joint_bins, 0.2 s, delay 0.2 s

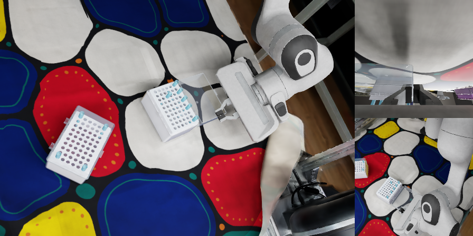R joints 39 51 -10 -97 -43 112 9, 551 173 43, 7 -81 -58, 99 11 -2, 2. Camera 731 -380 761, -23 50 -83, 39 83 40

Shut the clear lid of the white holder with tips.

112 114 136 114 137 150 114 0
